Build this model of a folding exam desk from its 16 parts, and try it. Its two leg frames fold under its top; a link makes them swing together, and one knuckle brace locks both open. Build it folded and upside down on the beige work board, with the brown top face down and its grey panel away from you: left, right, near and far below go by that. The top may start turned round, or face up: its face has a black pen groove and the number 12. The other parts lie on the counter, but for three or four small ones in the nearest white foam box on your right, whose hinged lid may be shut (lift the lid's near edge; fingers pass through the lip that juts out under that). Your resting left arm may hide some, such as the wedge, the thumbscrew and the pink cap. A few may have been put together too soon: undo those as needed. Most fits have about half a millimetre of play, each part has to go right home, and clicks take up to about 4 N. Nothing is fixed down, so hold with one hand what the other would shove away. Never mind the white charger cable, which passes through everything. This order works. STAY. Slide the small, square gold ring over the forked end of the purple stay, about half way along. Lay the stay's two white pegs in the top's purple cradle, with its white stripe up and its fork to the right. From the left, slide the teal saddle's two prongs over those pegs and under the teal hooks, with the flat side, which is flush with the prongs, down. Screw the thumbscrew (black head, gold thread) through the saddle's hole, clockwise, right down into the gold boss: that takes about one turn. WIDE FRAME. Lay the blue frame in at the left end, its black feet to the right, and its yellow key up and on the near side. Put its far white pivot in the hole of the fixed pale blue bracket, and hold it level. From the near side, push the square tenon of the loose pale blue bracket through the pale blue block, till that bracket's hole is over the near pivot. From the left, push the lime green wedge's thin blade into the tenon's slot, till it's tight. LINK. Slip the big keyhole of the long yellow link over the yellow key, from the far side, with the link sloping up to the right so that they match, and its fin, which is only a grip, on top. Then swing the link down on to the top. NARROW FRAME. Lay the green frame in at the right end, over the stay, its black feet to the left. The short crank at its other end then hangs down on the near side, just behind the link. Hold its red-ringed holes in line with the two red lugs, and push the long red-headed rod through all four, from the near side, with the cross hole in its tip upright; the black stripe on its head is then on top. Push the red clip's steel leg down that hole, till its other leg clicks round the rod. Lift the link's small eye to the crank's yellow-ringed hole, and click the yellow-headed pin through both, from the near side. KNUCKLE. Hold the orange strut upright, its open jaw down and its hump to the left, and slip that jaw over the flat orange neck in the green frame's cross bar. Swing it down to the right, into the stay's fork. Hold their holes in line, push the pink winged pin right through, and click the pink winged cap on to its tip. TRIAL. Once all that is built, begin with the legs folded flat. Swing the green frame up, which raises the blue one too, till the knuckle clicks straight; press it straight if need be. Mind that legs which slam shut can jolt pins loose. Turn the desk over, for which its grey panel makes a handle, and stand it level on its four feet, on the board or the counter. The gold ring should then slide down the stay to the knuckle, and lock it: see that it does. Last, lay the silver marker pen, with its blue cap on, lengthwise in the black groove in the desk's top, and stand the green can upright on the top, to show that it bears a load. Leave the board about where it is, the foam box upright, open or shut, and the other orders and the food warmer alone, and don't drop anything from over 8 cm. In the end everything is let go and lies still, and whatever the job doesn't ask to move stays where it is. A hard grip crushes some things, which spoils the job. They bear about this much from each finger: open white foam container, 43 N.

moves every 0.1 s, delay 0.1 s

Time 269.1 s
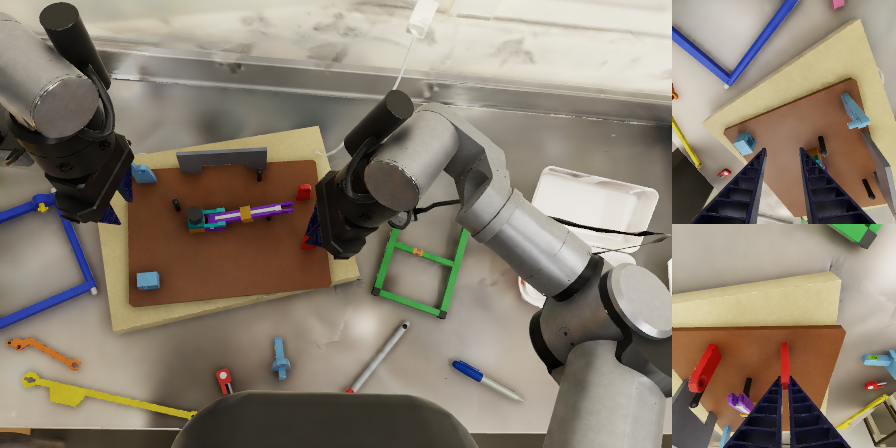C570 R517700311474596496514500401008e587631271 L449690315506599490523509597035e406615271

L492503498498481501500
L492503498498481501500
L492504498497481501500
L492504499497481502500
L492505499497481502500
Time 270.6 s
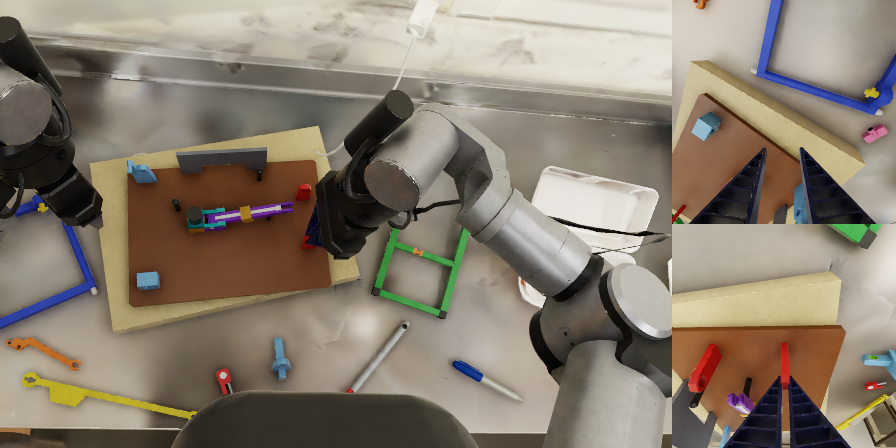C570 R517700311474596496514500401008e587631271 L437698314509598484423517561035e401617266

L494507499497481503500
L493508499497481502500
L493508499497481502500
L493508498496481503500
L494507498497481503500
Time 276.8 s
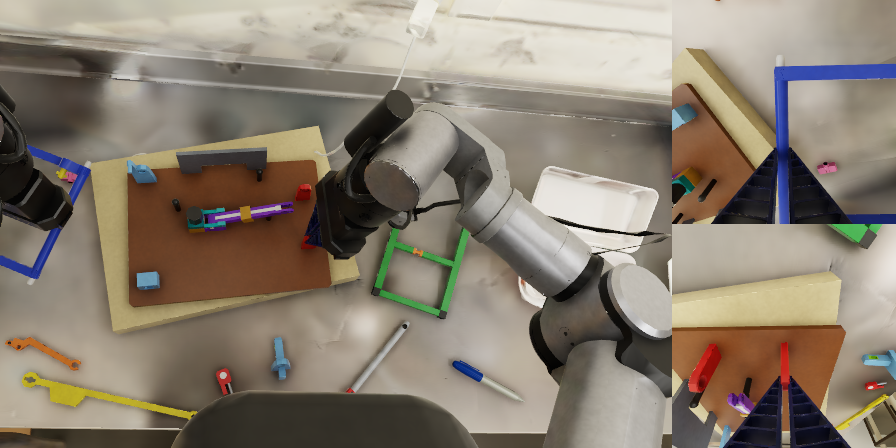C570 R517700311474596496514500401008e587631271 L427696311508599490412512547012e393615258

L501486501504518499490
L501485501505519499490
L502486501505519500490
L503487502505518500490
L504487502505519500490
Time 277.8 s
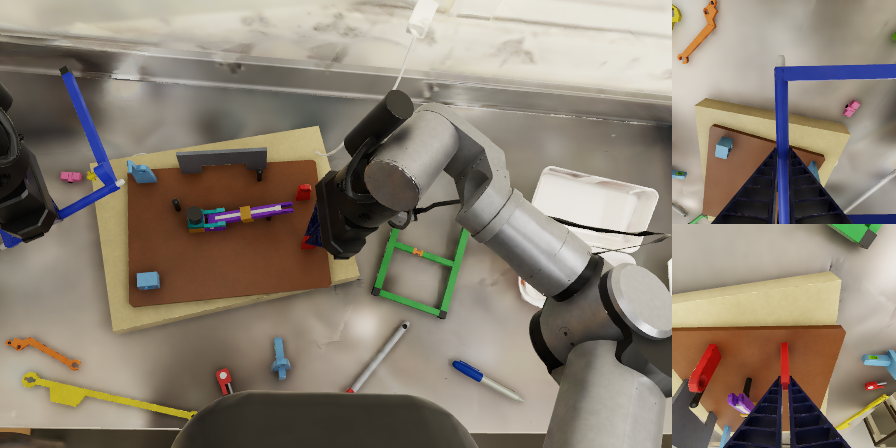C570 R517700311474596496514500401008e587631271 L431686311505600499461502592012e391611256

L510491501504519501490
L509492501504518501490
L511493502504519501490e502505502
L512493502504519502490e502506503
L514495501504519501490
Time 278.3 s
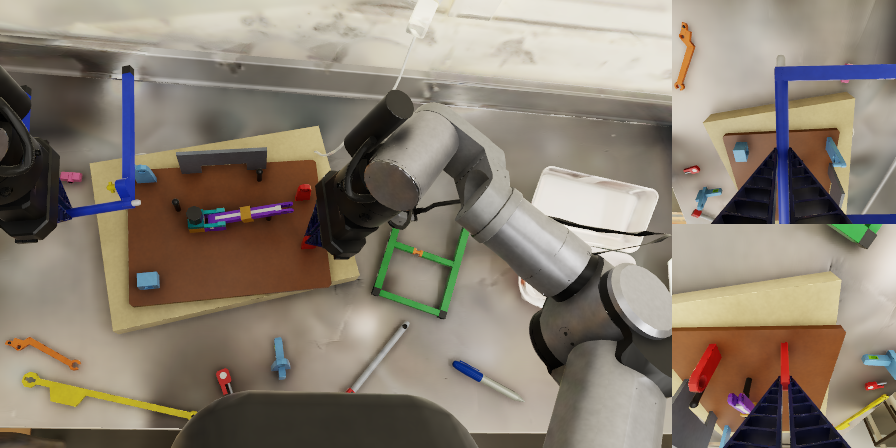C570 R517700311474596496514500401008e587631271 L436683311503600505499495600012e392611257

L512497501504519502490
L513497502504519502490
L513497501504520502490
L512498501503519502490
L513498501503519503490
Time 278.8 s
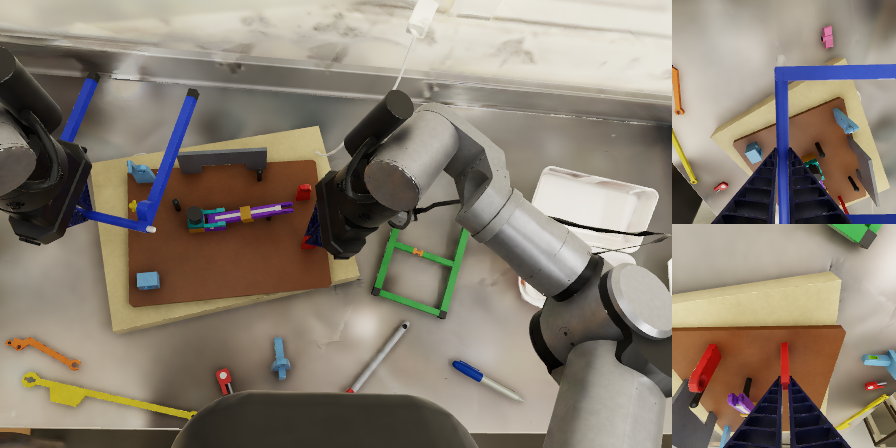C570 R517700311474596496514500401008e587631271 L442682311502599510534490593012e393612259

L513499501504519503490
L513499501504519503490
L512499500503519503490
L513498500503519504490
L512498501503519504490
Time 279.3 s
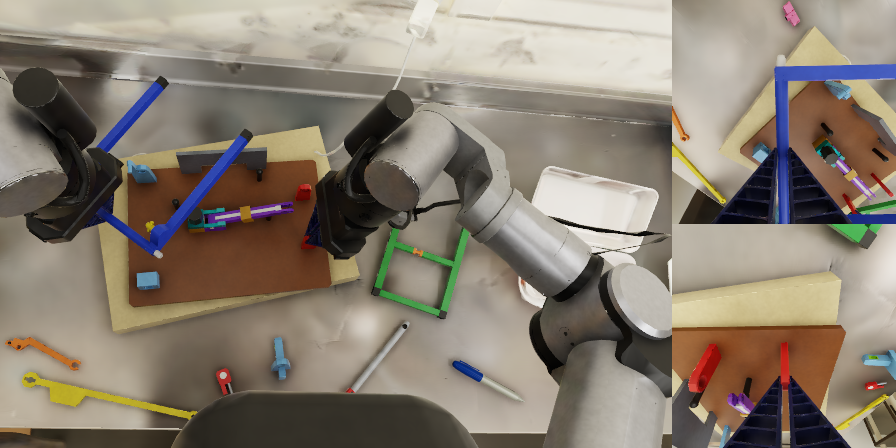C570 R517700311474596496514500401008e587631271 L448682311501599515562488577012e396613261

L513498501503520504490
L512499501503519504490
L513499500503519504490
L511501500503519504490
L511503501503519505490
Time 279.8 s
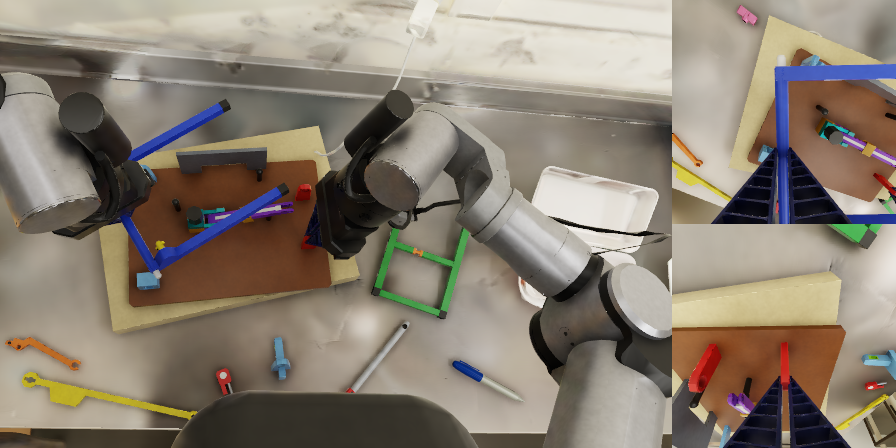C570 R517700311474596496514500401008e587631271 L454682311500598520586490550011e399614264

L508507501502518505490
L505509500502519505490
L501510500503519505490
L501511499502518505490
L501516499501511503490
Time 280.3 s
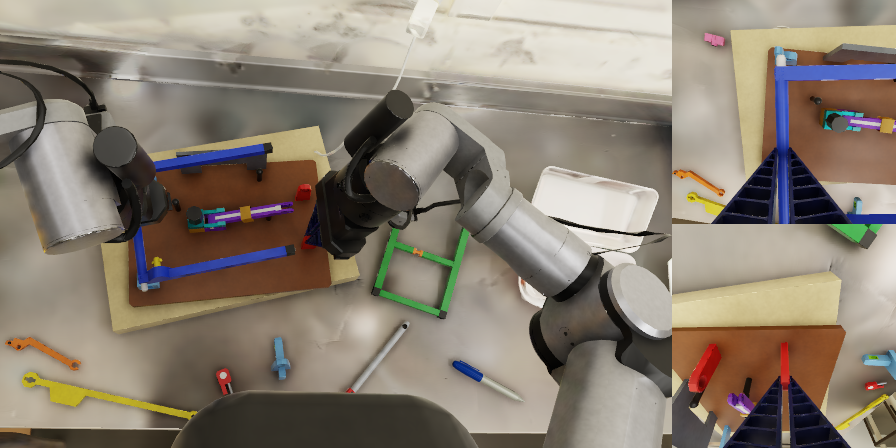C570 R517700311474596496514500401008e587631271 L456688312498597526599498515011e400616266

L501519500501504501490
L500517498
L501513499
L501510500
L500509500
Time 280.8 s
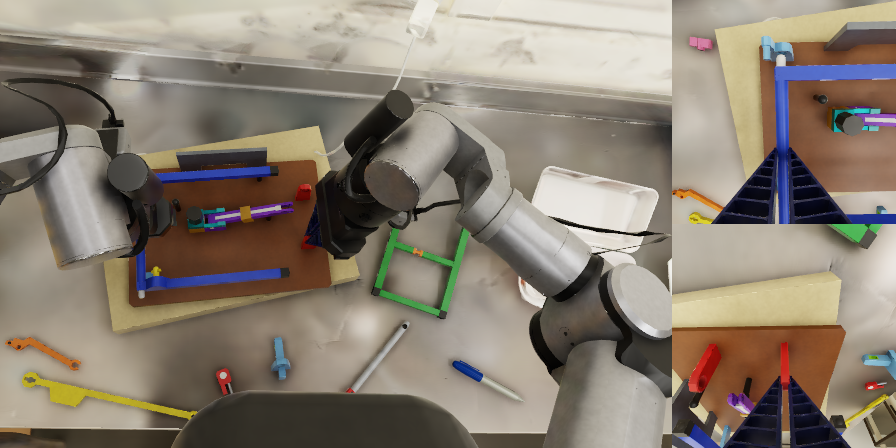C570 R517700311474596496514500401008e587631271 L456695312498597526599498513012e401619266

L500508500
L500507500
L500507501
L500507501
L501504500
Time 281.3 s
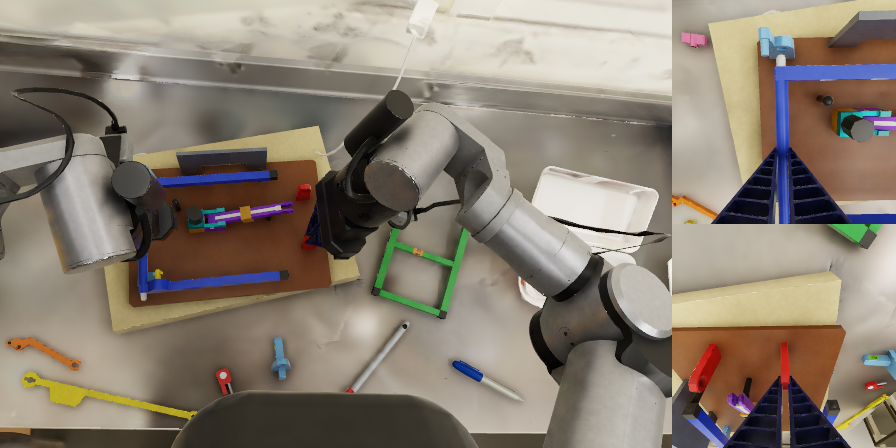C570 R517700311474596496514500401008e587631271 L456699312498597526599498513012e401621266

hold
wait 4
L501499502
L501499503
L500500504
L500500503
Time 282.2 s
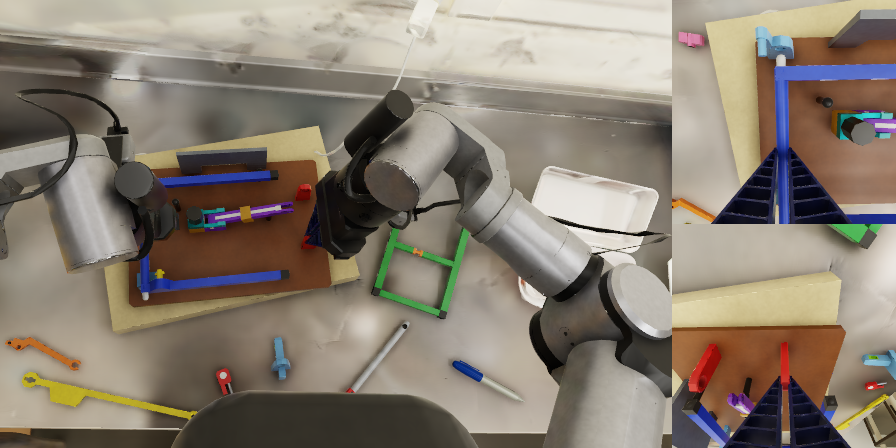C570 R517700311474596496514500401008e587631271 L456699313498596526599498513012e401621266

hold
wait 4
L500500501
L500500502
L499500503
L499499504
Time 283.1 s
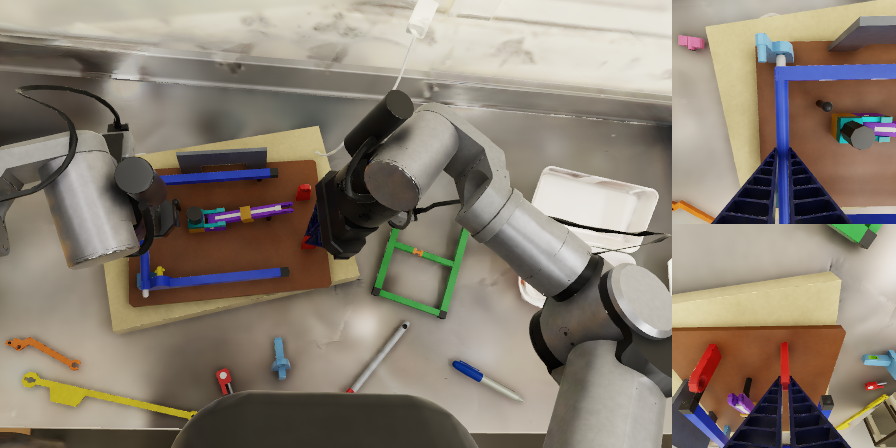C570 R517700311474596496514500401008e587631271 L456699314498597526599498513012e402621266

L499499506
L499500508
L499500505
hold
hold
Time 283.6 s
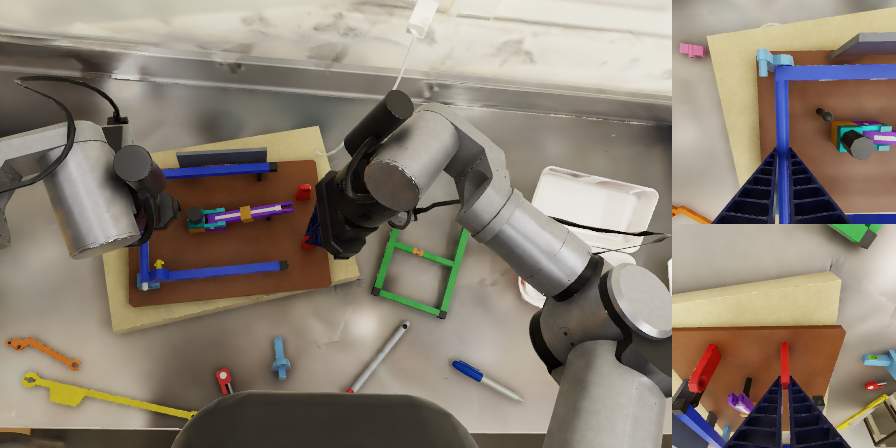C570 R517700311474596496514500401008e587631271 L456699316498597526599498513012e402621267

hold
L500499500500500500514
L500500500500500500514
L500500500500500500511
hold
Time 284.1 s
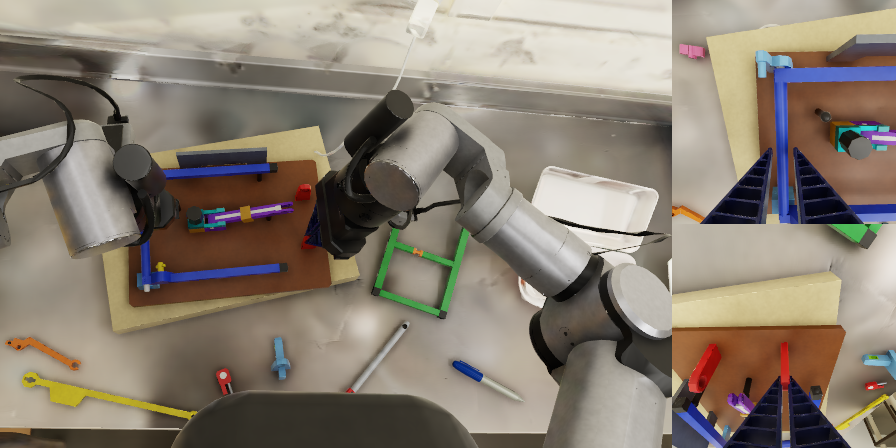C570 R517700311474596496514500401008e587631271 L456699316498596526599498513024e402620267

hold
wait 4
L500488496
L500474493
L511473488499500499500
L521481482497500499500
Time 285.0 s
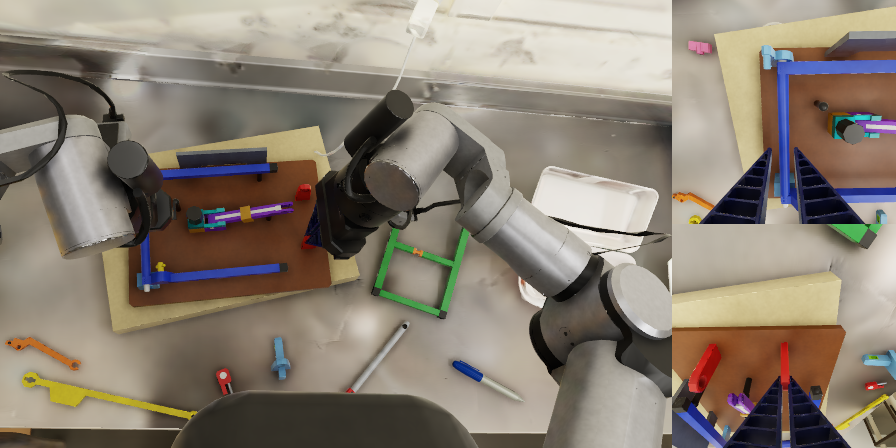C570 R517700311474596496514500401008e587631271 L458691311498597524599498514024e403618268

L521488483
L522490483498501499500
L526492479496501499500
L528492479496501499500
L527492479496501499500
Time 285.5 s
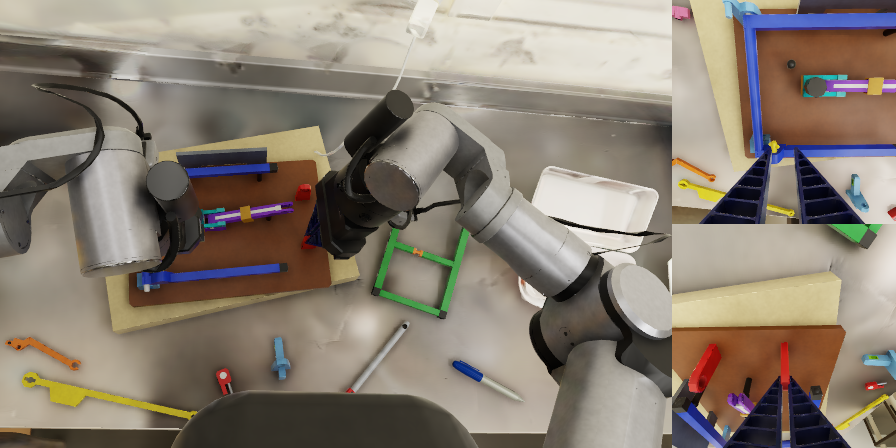C570 R517700311474596496514500401008e587631271 L470687300499599517599498514024e409617272

L527492478496501499500
L526492479496500499500
L526492479496500500500e520488513
L527493478496501500500e521485513
L526495480497501500500
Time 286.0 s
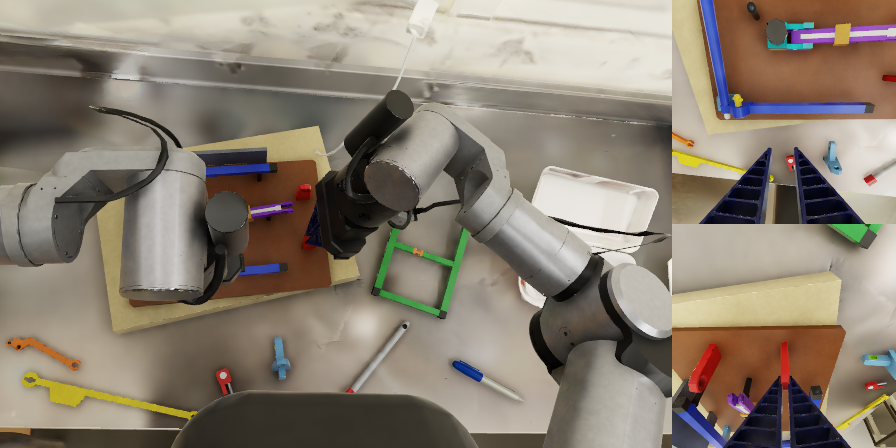C570 R517700311474596496514500401008e587631271 L483684288500600509599499514024e419616278

L526500479496500499500
L526504477496501499500
L524506478496501500500e522497508
L523512480496500500500e521498507
L522518483496500500500
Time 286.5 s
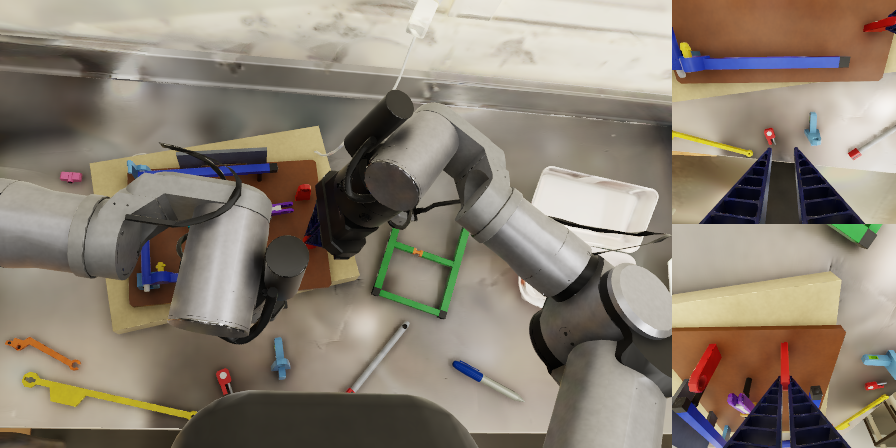C570 R517700311474596496514500401008e587631271 L496688276501600501599499514024e430617281

L520520482495500499500
L518523484495500499500
L517526485495500500500
L515525486496499500500
L509515492
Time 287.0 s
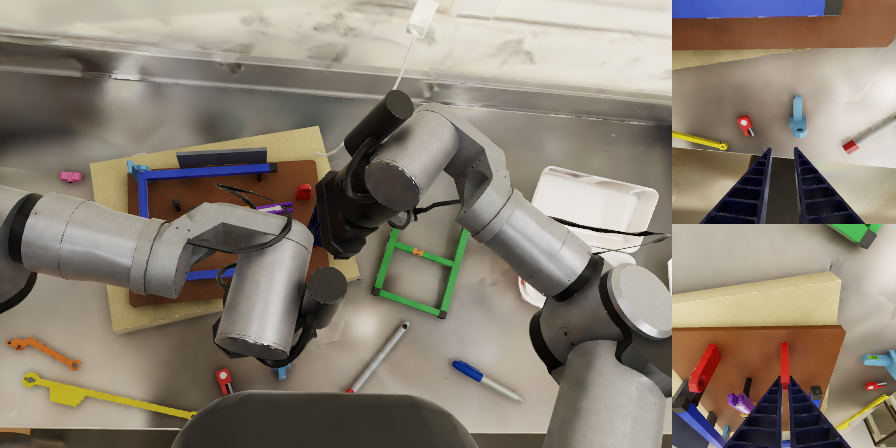C570 R517700311474596496514500401008e587631271 L504699268502600494599499514024e438623282

L507512493498500500500
L509513494498500500500
L507513493497500500500
L506510495
L505509496
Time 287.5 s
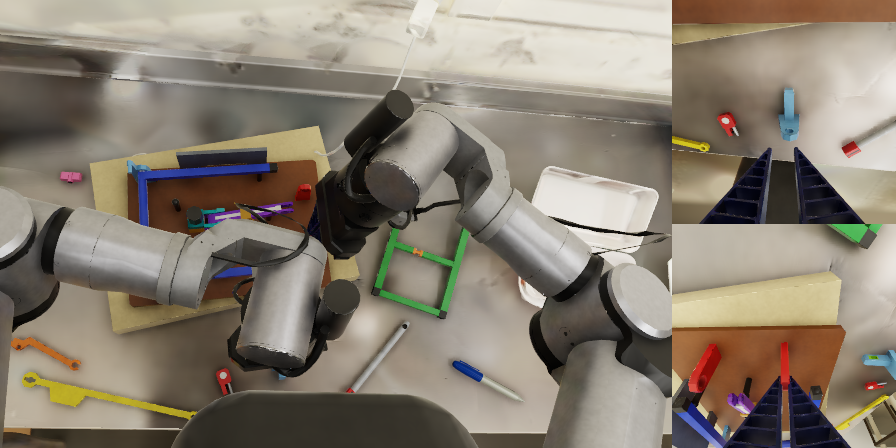C570 R517700311474596496514500401008e587631271 L507704265502600490599500514024e442628281

L504507497499500499500
L503506497
L503506497499499500500
L504506497
L504505498499500500500
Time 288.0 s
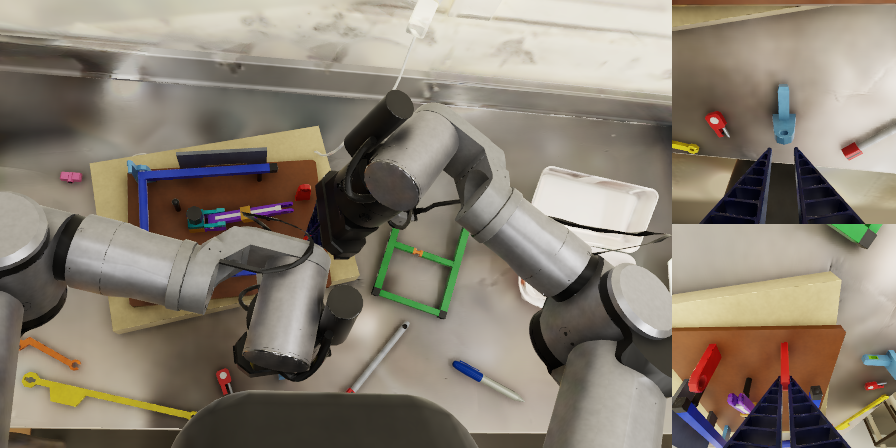C570 R517700311474596496514500401008e587631271 L509708263502599489599500515024e443630281

L502503499
hold
hold
hold
L500507499
L500512498
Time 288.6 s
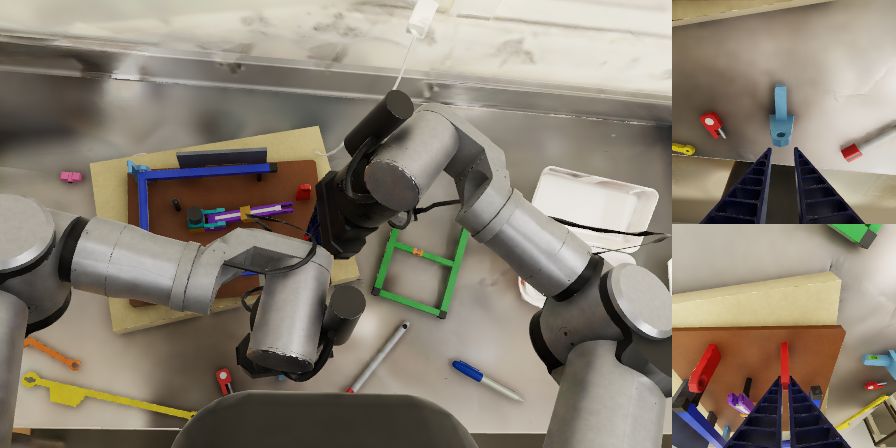C570 R517700311474596496514500401008e587631271 L509709263502599488599499515024e444631280

L499513498
L499509499
L500507499
L501507499
L500507499
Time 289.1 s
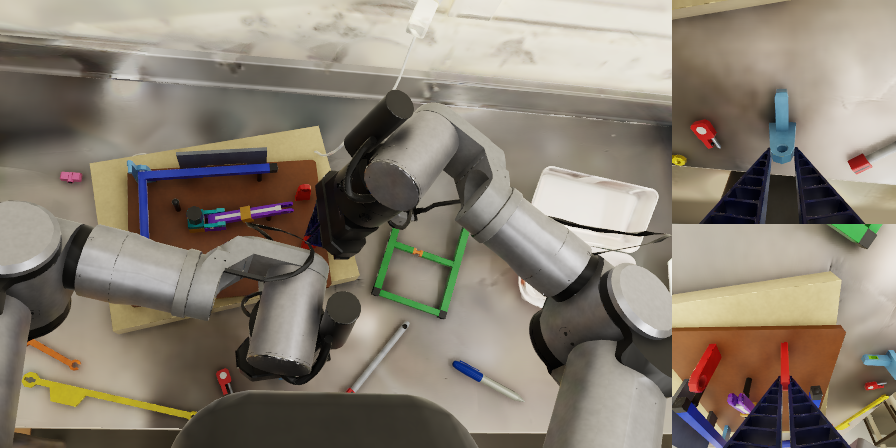C570 R517700311474596496514500401008e587631271 L509715262502599488599500515024e444634280

L500507499
L500505500
L500504500
L500504500
L500503500
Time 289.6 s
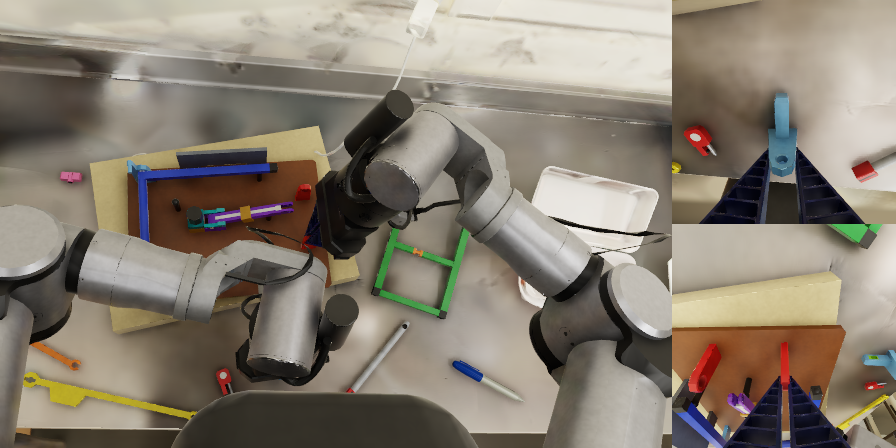C570 R517700311474596496514500401008e587631271 L509717262502599488599500515024e444635279

L500501500
hold
hold
L501500500500500500475
L501500500500500500475
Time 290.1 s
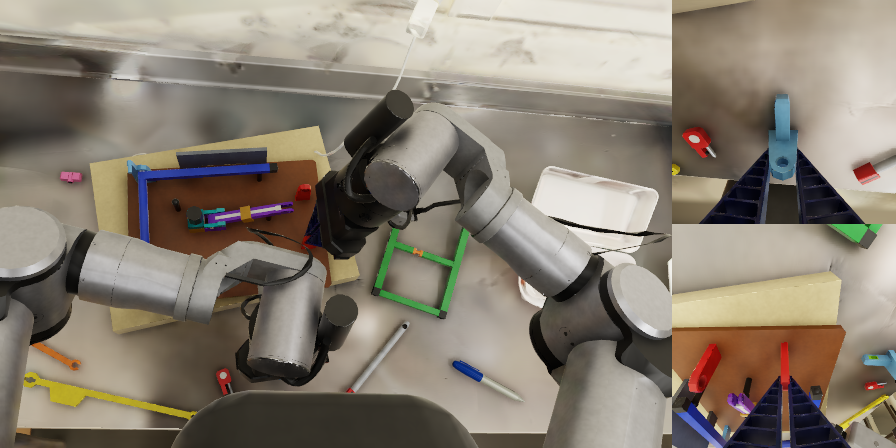C570 R517700311474596496514500401008e587631271 L509717262502599488599500515011e444635279

L500500500500500500487
L500500500500500500491
L500500500500500500491
L500500500500500500491
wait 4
L500486500
L500473500
L488473506502501500491
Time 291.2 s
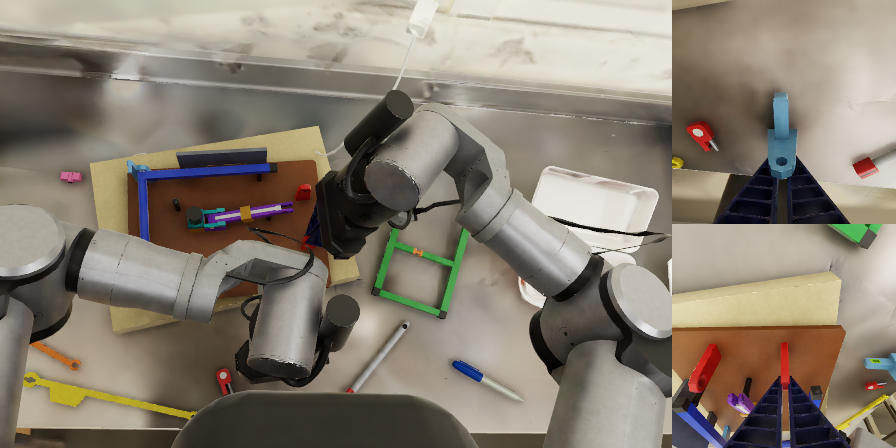C570 R517700311474596496514500401008e587631271 L508711262502599488599500514009e441632280

L475480508503501500491
L473485507
L473487507502500500491
L469488509503500500491
L469489508e469495492
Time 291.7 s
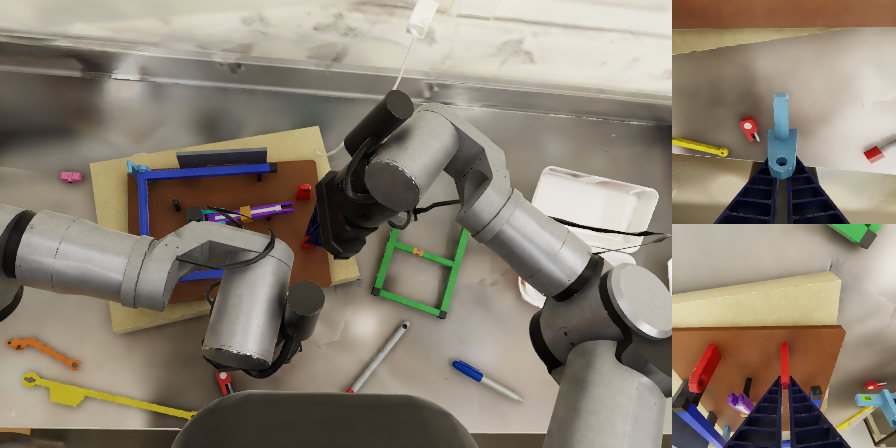C570 R517700311474596496514500401008e587631271 L495704267501600492599500514009e430627279

L469493507502501500491e469498489
L467497507
L468498507502500501491
L469501508
L469504508502500500491
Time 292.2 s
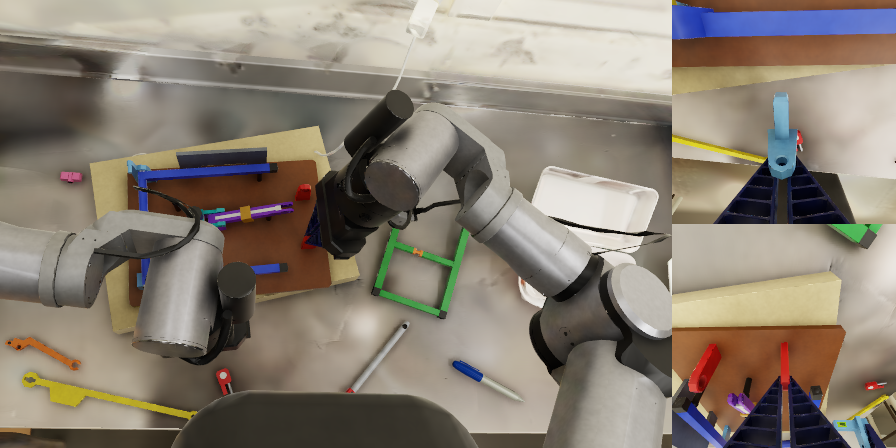C570 R517700311474596496514500401008e587631271 L479703271501600495599500513009e415623274

L470505508503500500491
L482503503
L485503502
L485504503
L484504504501499501491
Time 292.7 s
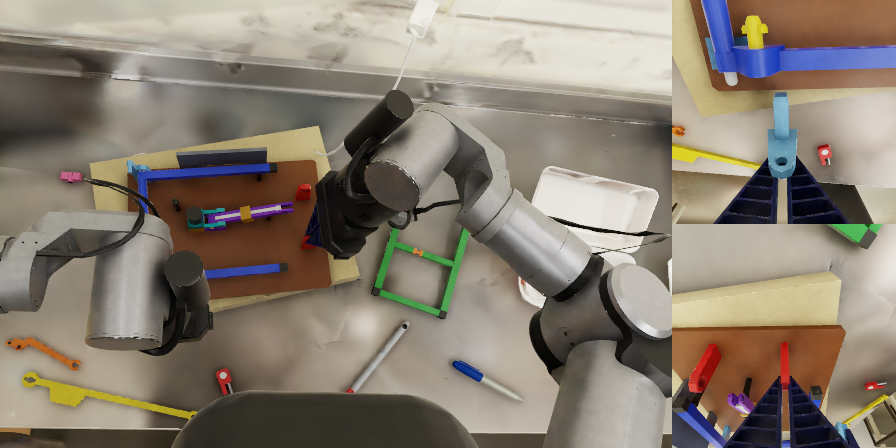C570 R517700311474596496514500401008e587631271 L467705275501600498599500513009e405621269

L488503503
L490502502e492503492
L492502502e493503493
L493501502501500500491
L493501503
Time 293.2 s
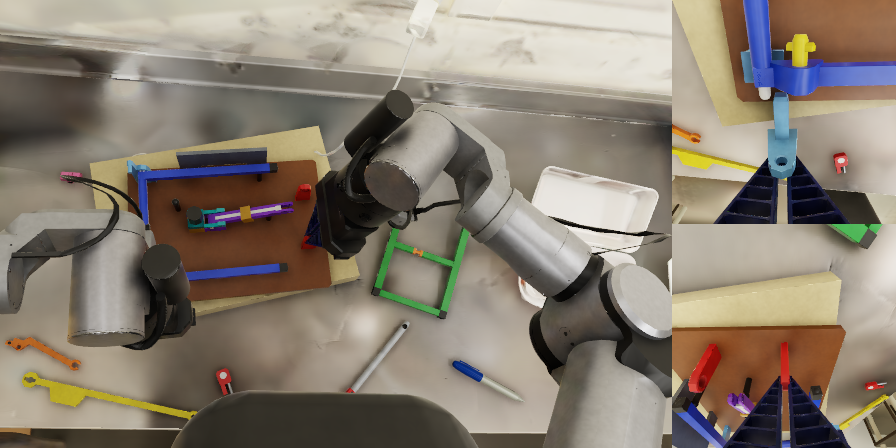C570 R517700311474596496514500401008e587631271 L463706276500600499599500513009e401621266

L493501501
L494501501
L496501501
hold
hold
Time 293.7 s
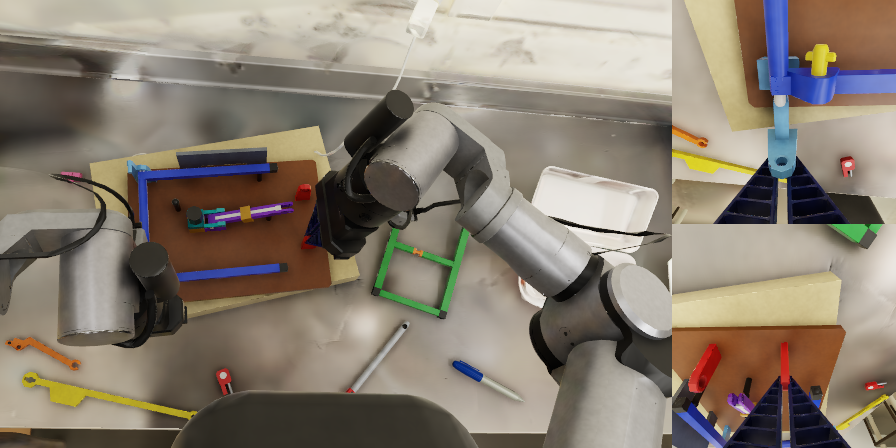C570 R517700311474596496514500401008e587631271 L461707276500600499599500513009e400621264

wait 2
L499501501499501500490
L499501503
L500500504
L501500503
hold
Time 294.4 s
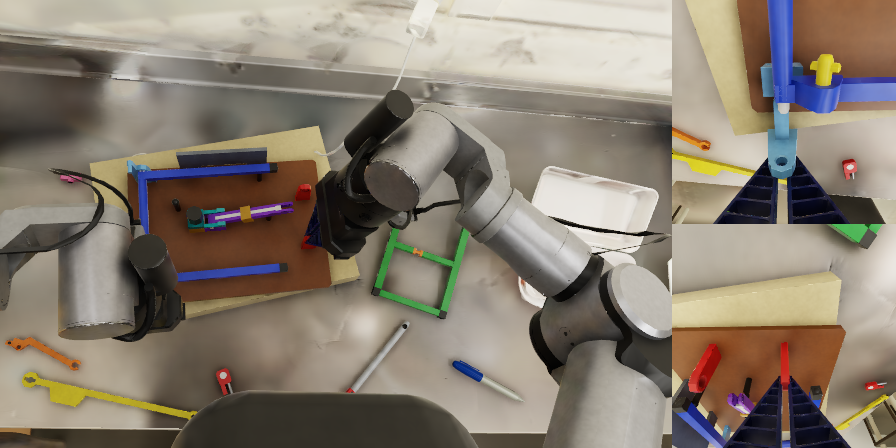C570 R517700311474596496514500401008e587631271 L460707278500600499599500513010e400621264

hold
hold
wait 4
L500499501
hold
L500499502
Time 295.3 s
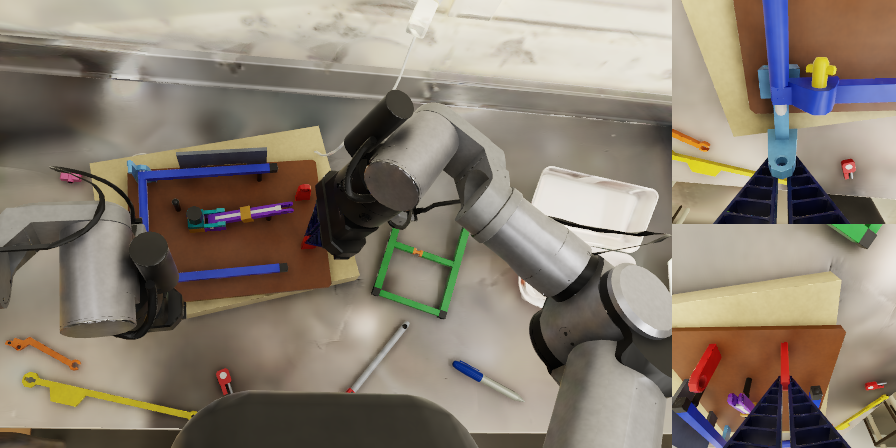C570 R517700311474596496514500401008e587631271 L461707278500600498599500512010e400621265

L499500503
L499500505
L499500506
L500499505
L499499506
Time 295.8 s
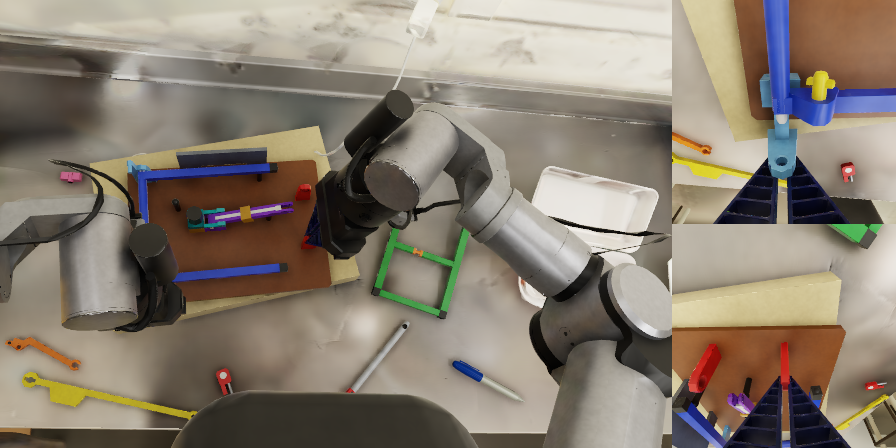C570 R517700311474596496514500401008e587631271 L460707280500600498599500512010e400621265

L499499507
L499499506
L499500507
L499500508
L499499506
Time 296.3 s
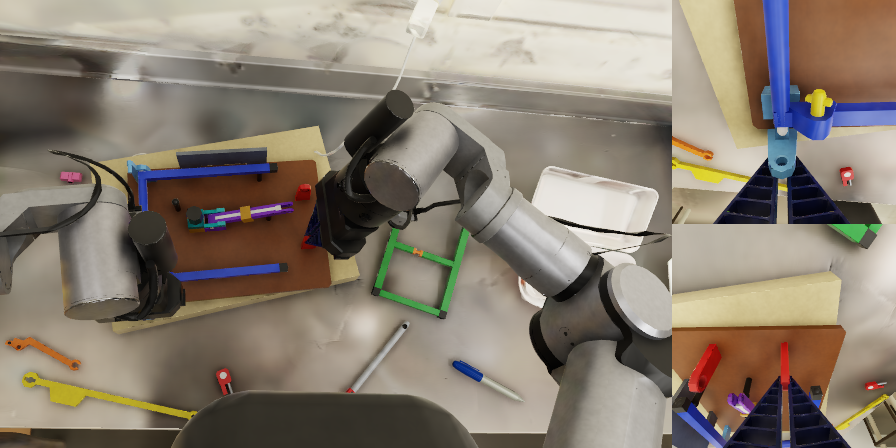C570 R517700311474596496514500401008e587631271 L460707283500600498599500512010e401620265

L499499505
L499500507
L499500507
L500499503
hold
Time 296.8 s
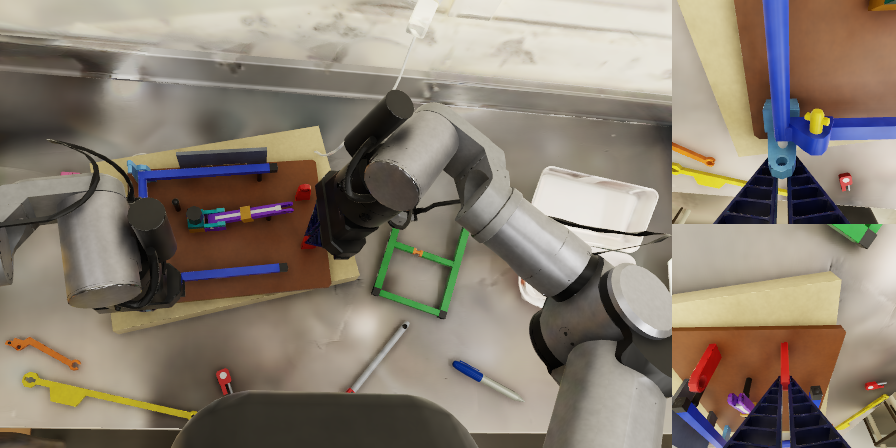C570 R517700311474596496514500401008e587631271 L460707285500600498599500512010e401620266

hold
hold
R500500500500500500516
R500500500500500500516
R500500500500500500513
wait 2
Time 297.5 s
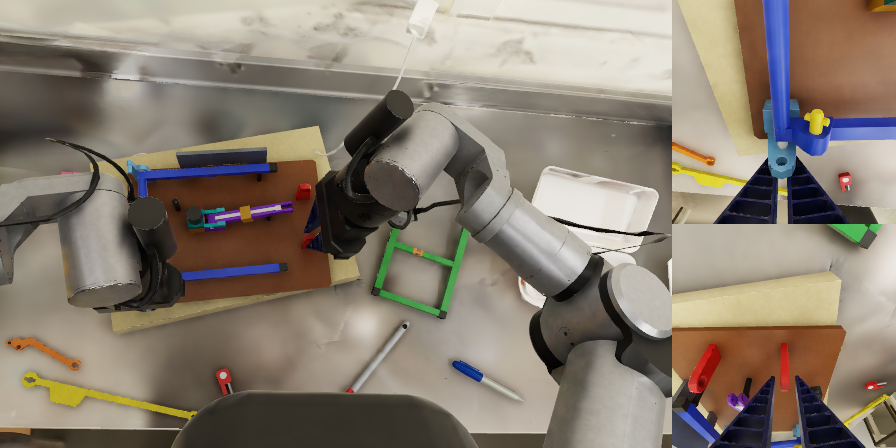C570 R517700311474596496514500401023e587630271 L460707285500600498599500512010e401620266

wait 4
R504487500
R507474501
R496465499502500500500
R484465493503500500500
R474478486503500501500
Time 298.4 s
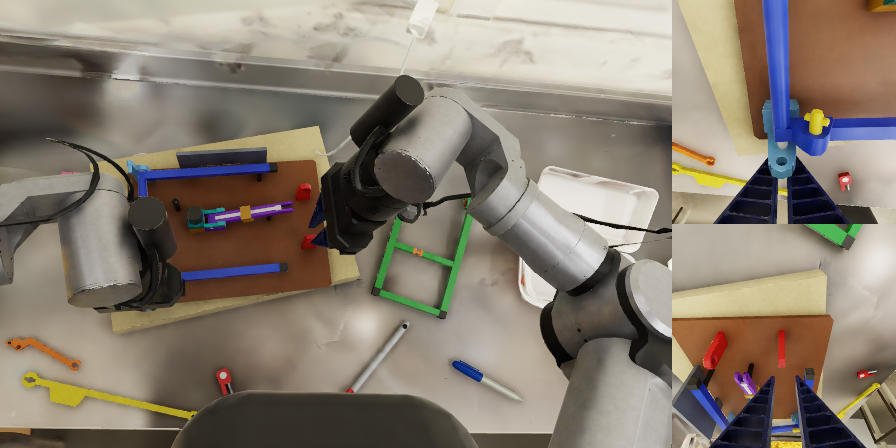C570 R514687309474597498513501401023e587627272 L460706285500600498599500512010e401620266

R470492484
R469500482502499501500
R469500483503499501500
R469500482
R472500484502499500500
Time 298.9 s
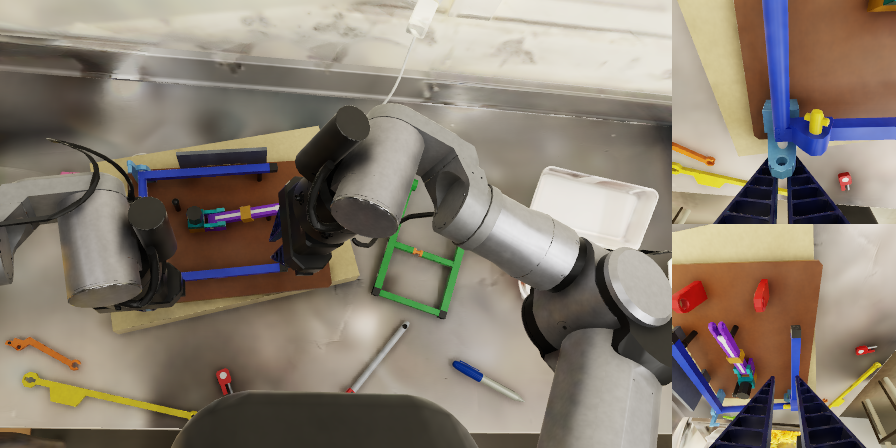C570 R499687301474596501513504401023e582628275 L460706285500600498599500512010e401620266

R482500491
R490507495e493510499
R494513498501501501500e497513497
R496514497
R496511497
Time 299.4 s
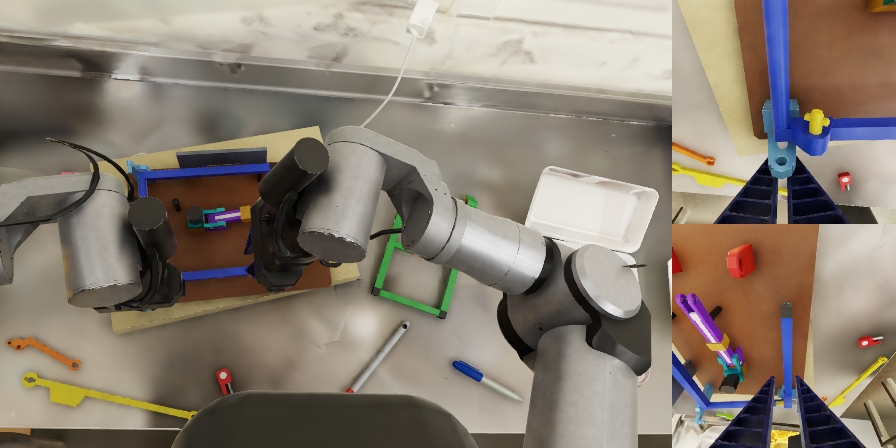C570 R494691298473596502512506401023e578631275 L460706285500600498599500512010e401620266

R496509498501500500500
R497508499
R497507498
R497507498
R497507499
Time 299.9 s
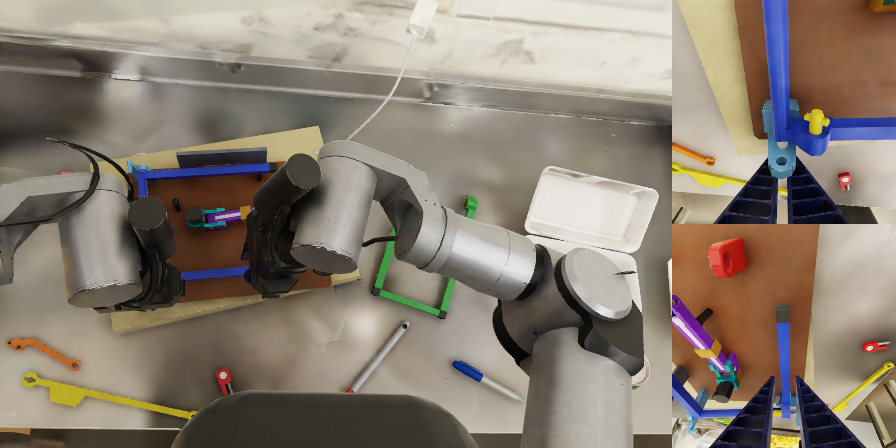C570 R493695298474596503513507401023e577633275 L460706285500600498599500512010e401620266

R498505500
R499502500
hold
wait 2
R498506501
R497511501
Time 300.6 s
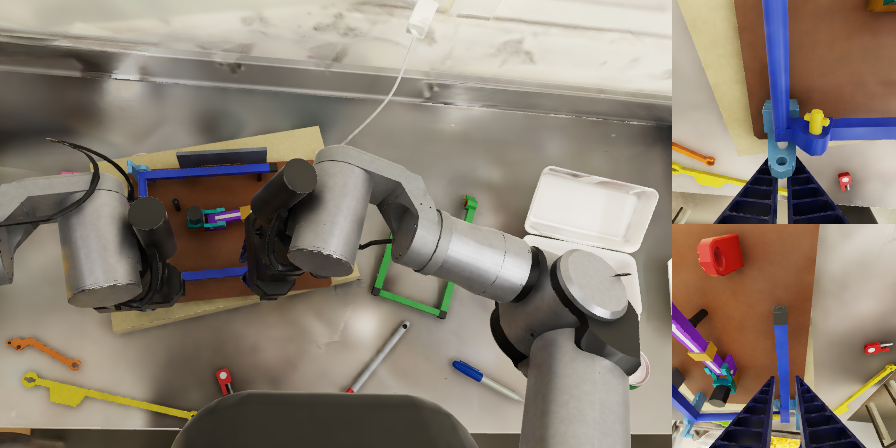C570 R492697298473596503512507401023e576635274 L460706285500600498599500512010e401620266

R498511501
R498509501
R498508501
R498507501
R498506501
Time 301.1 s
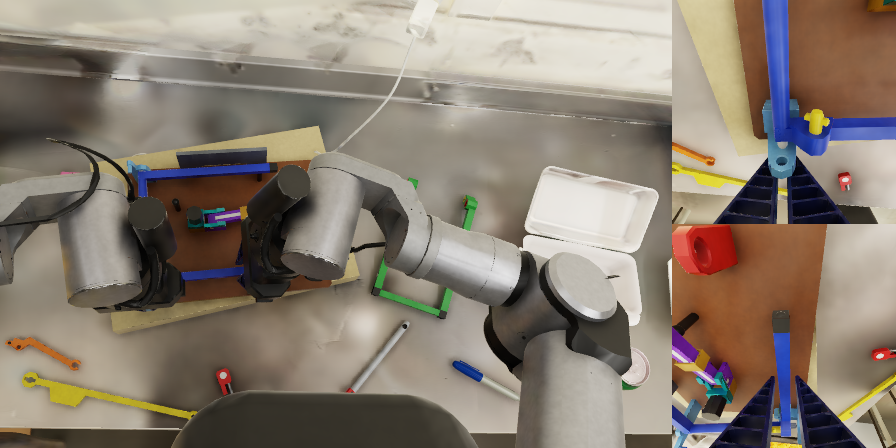C570 R491701298473596503512507401023e575637274 L460706285500600498599500512010e401620266

R498507501
R499505500
R500502500
hold
hold
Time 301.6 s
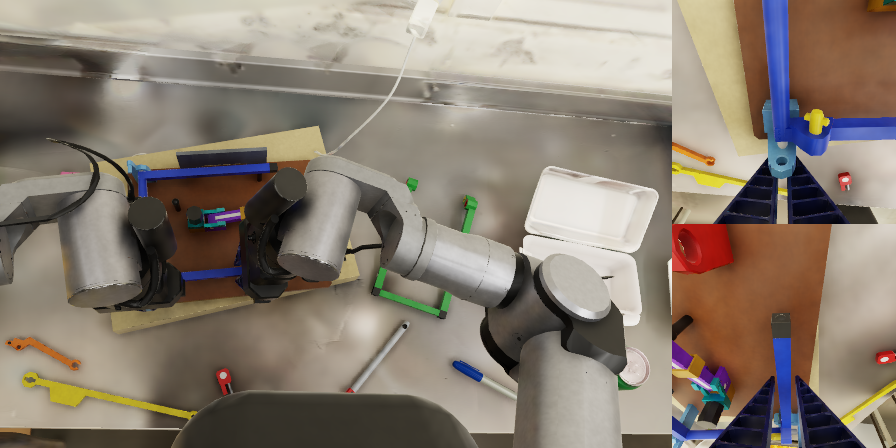C570 R491703298473596503512507401023e575637274 L460706285500600498599500512010e401620266

hold
R500500501501499500476
R500500500501499500476
R500500500500500500489
R500500500500500500488
R500500500500500500488
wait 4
R500497500498500500490
R500494499496500500490
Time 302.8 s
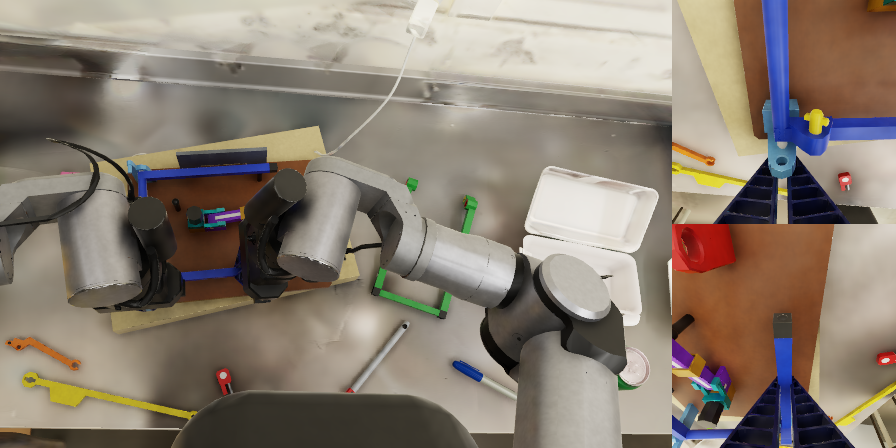C570 R491703298473596503513506401012e574637274 L460706285500600498599500512010e401620266

R500492500495500499490
R500492500495500499490
R500495500
R500498501
hold
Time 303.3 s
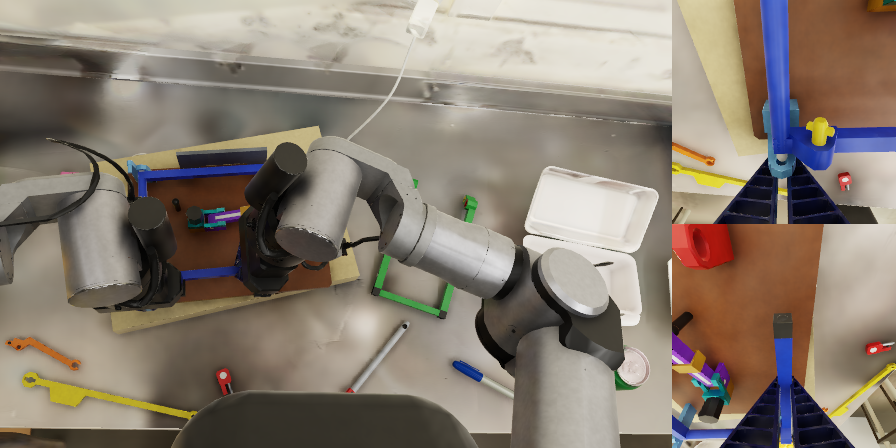C570 R491700298474597497513500401012e573636275 L460706285500600498599500512010e401620266

hold
R499499500
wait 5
L499500501
hold
L499499502
L500499503
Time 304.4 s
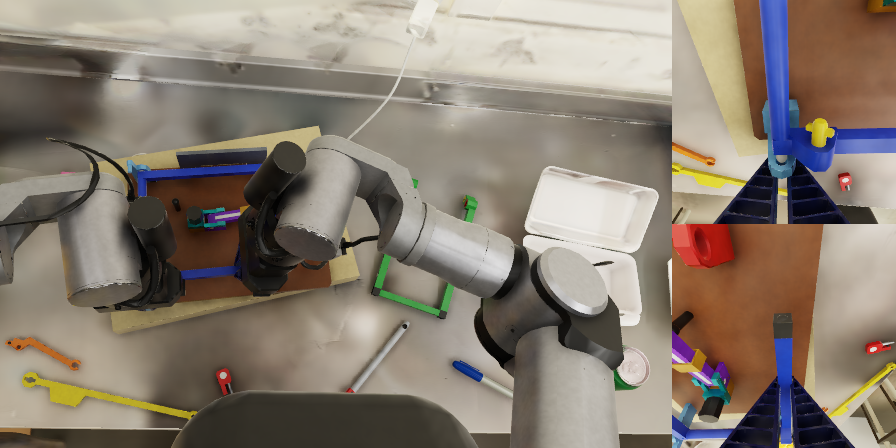C570 R491700298474597496513500401012e573636275 L460706285500600498599500512010e401620266

L499499505
L499500505
L500500504
L500500502
hold
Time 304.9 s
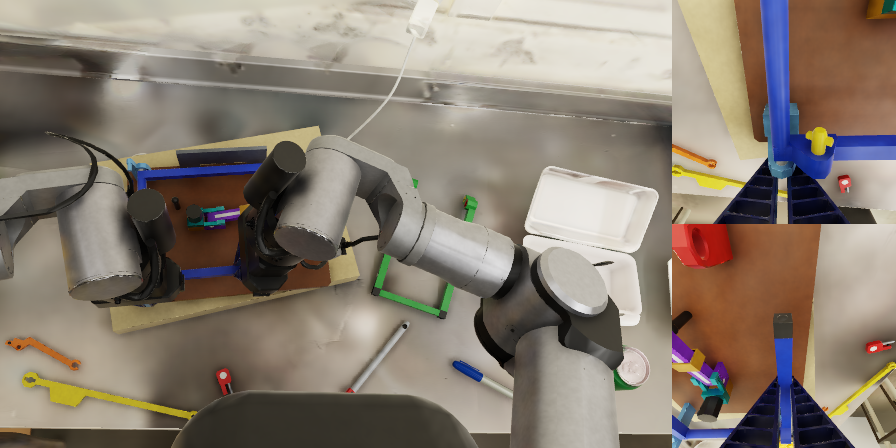C570 R491700298474597497513500401012e573635275 L459706287500600498599500512010e401620266

hold
R500500500500500500516
R500500500500500500516
R500500500500500500513
hold
hold
